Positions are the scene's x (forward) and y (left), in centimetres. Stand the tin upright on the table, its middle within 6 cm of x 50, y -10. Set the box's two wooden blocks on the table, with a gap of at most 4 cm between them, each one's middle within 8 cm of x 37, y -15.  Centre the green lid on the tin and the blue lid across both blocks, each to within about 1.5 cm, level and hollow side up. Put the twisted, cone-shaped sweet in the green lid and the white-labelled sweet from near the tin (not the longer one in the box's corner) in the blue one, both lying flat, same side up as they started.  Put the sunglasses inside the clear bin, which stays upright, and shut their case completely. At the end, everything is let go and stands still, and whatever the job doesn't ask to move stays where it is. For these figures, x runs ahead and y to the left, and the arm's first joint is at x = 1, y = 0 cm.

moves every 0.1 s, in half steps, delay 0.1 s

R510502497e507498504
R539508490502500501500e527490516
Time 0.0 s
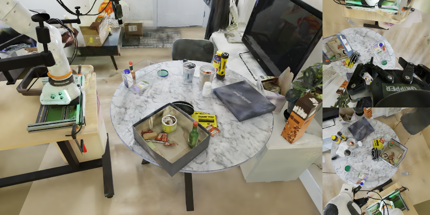C543 R434609546502600496463504593088e331533487

R585518476e558482532
R641534453505502505500e599474549
R692552421508502506500e645470557
R733576386508502506500e690474556
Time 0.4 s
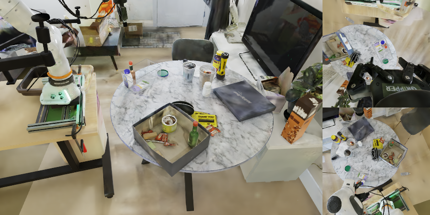C543 R448613540502600499465502594088e339532490

R681562410506502507500e659484539
R692580380503502505500e680496526
R700600341503502503500e696514507
R657574371e651516500
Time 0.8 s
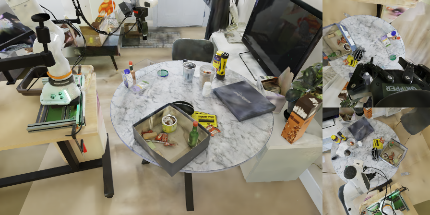C543 R475625522501600503468498595088e361530495

R664604321501504502500e672532484
R662630278498504501500e683552463
R624602325e640544468
R614626285496502501500e649562447
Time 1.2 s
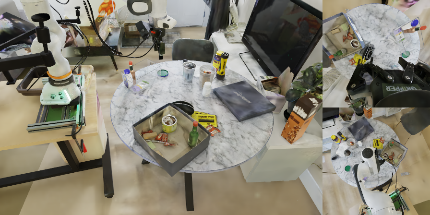C543 R496642493500600503472497596088e382534492

R597644262496502501500e646576427
R574606322e609562441
R557616312496500499500e602572430
R542612320496500499500e589572429
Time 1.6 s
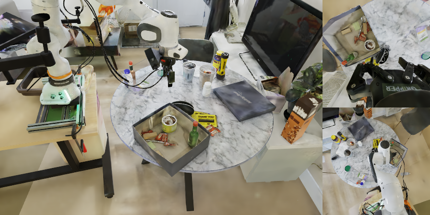C543 R505662462499600503475497597088e399543483

R528604328e574570433
R520580363496498499500e556558446
R518548417e537540466
R522516465
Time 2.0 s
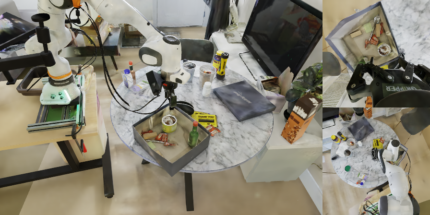C543 R505676440499600501476498597088e408550476

R520496491
R518490497
R514490496
R509494496
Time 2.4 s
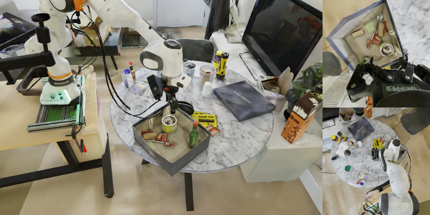C543 R507676440500600501476499597088e409552474

R507496494
R503498495
hold
hold
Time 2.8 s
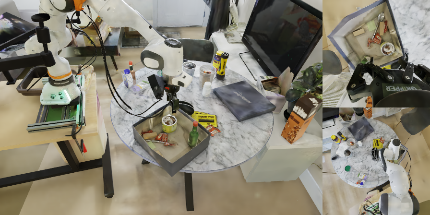C543 R508675439501600500474500597088e410552474

hold
hold
hold
hold
hold
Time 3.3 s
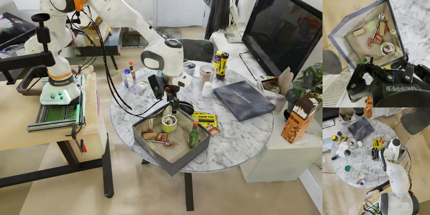C543 R508676439500600500474500597088e410552474

hold
R500530500501502502460
R502560501501502502460
R504562501500502500460
R508576500499502498460
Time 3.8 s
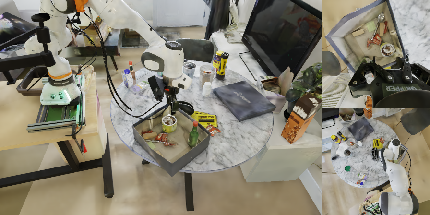C543 R507681439498600501474499597065e412554473

R512578499499500496461
R514576498497500497471
R515568500497500497481
R515550500498500494492
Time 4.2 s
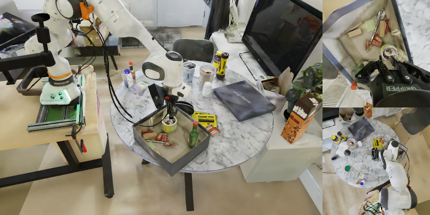C543 R507692439497600501474498597025e416559472

R515540500
R515530500
R513526501
R513524501
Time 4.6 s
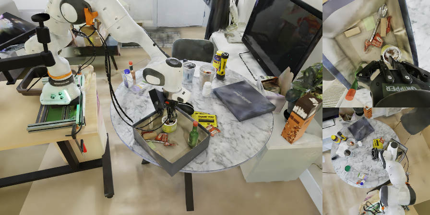C543 R507698439498600501474499597026e418562471

R511524501
R511522501
R511522501
R511520501
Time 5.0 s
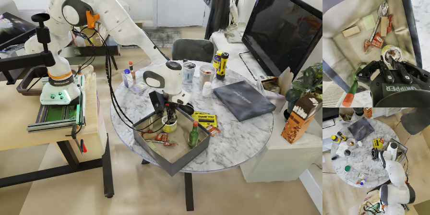C543 R507701439498600501474499597026e419564470

R511516501
R511510501
R511504501
R511502501
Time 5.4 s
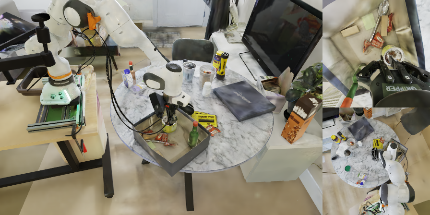C543 R507702439498600501474499597026e420565470

R509500502
R507502502
R503502503
R499502502
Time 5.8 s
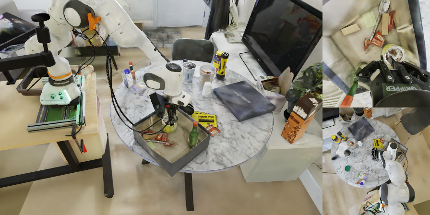C543 R509702439500600500474500597026e420565470

R497502503
R497500503
R497500503
R497498503
R497498503
R497498503
R497498503
R497498503
hold
R498496501
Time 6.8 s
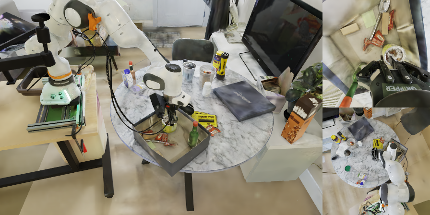C543 R509703439500600500474500597026e420566470

R498496501
R498496501
R498508501
R498518499
R498522499
R499526498
R503528497
R505532495
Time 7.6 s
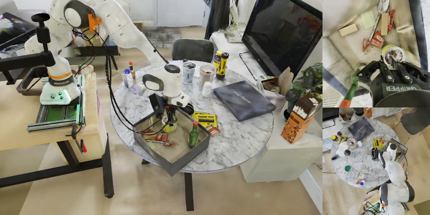C543 R508705439500600500474500597026e421566470

R505530495
R507530494
R507530494
R509524494
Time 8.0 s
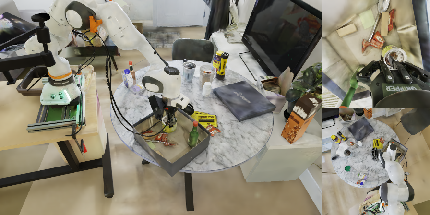C543 R507708440500600501474500597026e421567470

R509520494
R511516495
R511512495
R511512495
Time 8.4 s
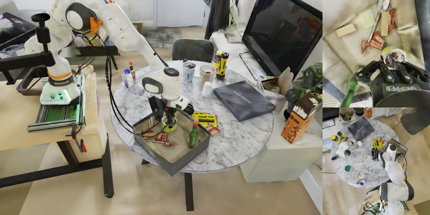C543 R507709440500600501474500597026e422568470

R511512495
R511512495498500501474
R511510495498500501474
R509506496498500501476
R505502495498502501486
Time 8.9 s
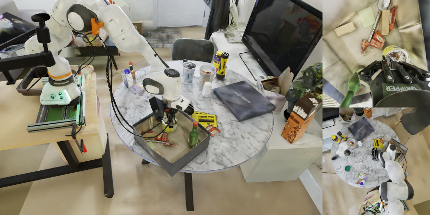C543 R508710439501600500474500597009e423569469

R499502496499502502491
R497502497501500502491
R495502497501500502491
R495502497
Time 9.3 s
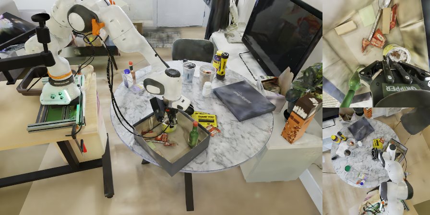C543 R509710439501600500475500597009e423570469

R495502497
R495502497
R495502497
R495502497
R496502499
R496502499
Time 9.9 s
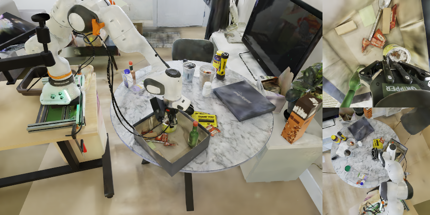C543 R509710439500600500475500597009e423569469

R496502499
R496502499
R496502499
R496502499
R496502501
R496502501
R496502501
R496502501
R496502501
R496502501
R496474499
R495446497
R489402490
R492358484
R491322482
R492348492
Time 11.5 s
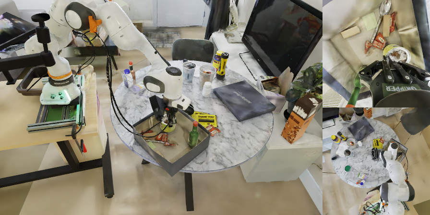C543 R508700435498600501476499597009e419565469

R484346496
R478346502
R476336502
R466358529
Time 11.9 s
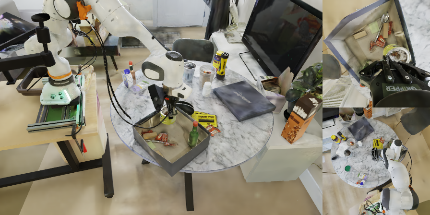C543 R506681432498600501476499597009e412555471

R458386561499496496491
R454418578499496496491
R455456596
R457480604
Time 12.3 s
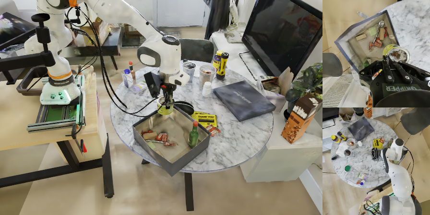C543 R501670439497600501475498597009e405548475

R462496607498500494491
R474494581496500491491
R476494576495502489491
R477494578495502489491
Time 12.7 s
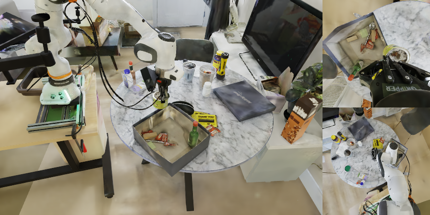C543 R496674451495600502474497597009e402545479

R473496588495502489491
R479488571496500491491
R478490574496500491491
R478490576495500489491
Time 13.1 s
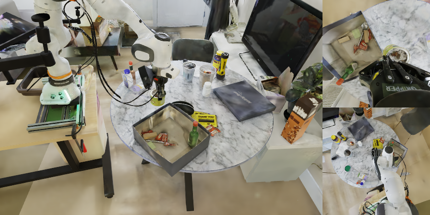C543 R492678462495600503475496597009e401543482

R475496585495500489491
R481490569495500489491
R479494571493500489491
R479496571493500489491
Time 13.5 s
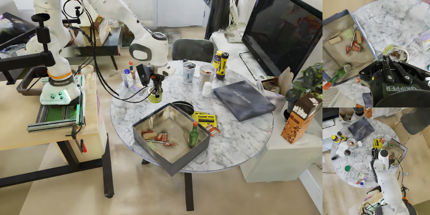C543 R488682472495600502475496597009e400543485

R475502581495500489491
R482494567495500489491
R484508560495500489491
R487522555495500489491
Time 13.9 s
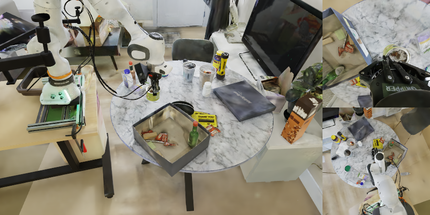C543 R484687482495600502475497597009e401543487

R488538557497500488491
R496530547497500490491
R503542536497500490491
R510548524497500490491
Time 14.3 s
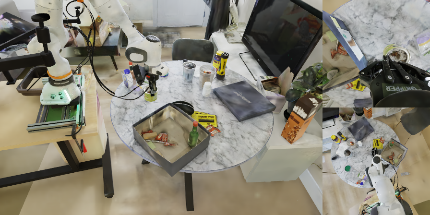C543 R481694487495600501475498597009e404545488

R513552519497500490491
R514534515497500490491
R518528512497500490491
R523518509497500488491
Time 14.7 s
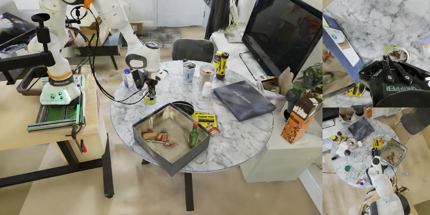C543 R479704489495600501475498597009e409549488

R527514508497500488491
R527506508497500490491
R527504508497500490491
R529500507497498490491
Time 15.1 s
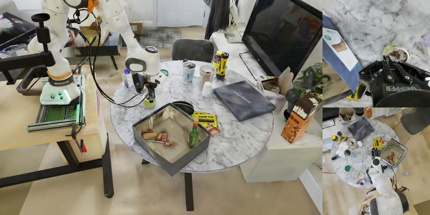C543 R479708489495600501475498597009e412551488

R529500507497498488491
R529500507497498488491
R527500509497500490491
R527502509497500490491
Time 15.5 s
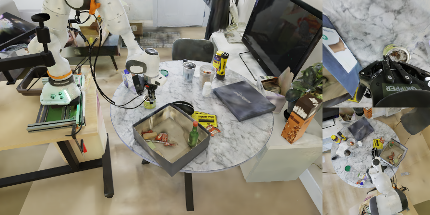C543 R479710489496600501475498597009e413553488

R527504509497500490491
R527504509497500490491
R525504510497500490491
R525504510497500490491
R525504510497500490491
R525504510497500490491
R525504510497500490491
R525504510497500490519
R525504510497500490519
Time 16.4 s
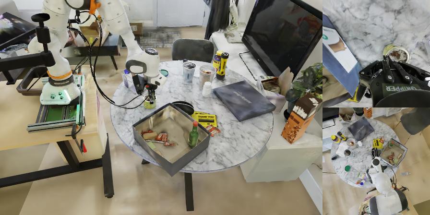C543 R479710489496600501475498597009e414553488

R525504510497500490518
R525498508497500490509
R522490507498500492500
R514490505
